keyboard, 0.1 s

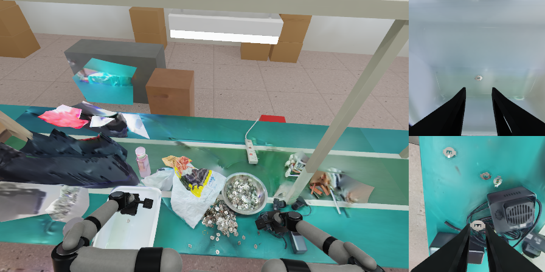R 386 1070 406, 2 100 2, -18 -2 98, 20. L -329 1031 468, 0 100 2, -2 2 -100, 35. Camera 1170, 2 71 70, 100 -3 0

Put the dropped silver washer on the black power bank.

R> x11
